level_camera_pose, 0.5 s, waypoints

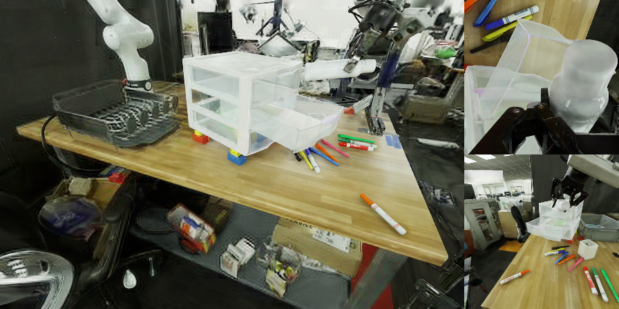R 321 138 658, -46 85 -26, -20 -39 -90, 49. Camera 445, 1 54 84, 100 -1 0
R580534415454585474480461410049

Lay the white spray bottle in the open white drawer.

R570541408470594485514489402010
